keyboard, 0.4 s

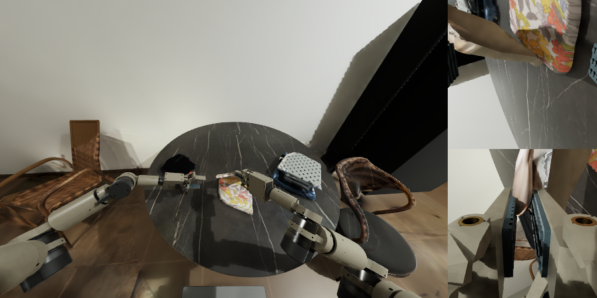R 66 458 394, -50 39 77, 0 89 -45, 9. L -111 529 397, 87 42 27, -45 89 5, 74. Base. Camera 650, 0 62 79, 100 0 0

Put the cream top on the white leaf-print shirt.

R> f9 s7 k3 x9
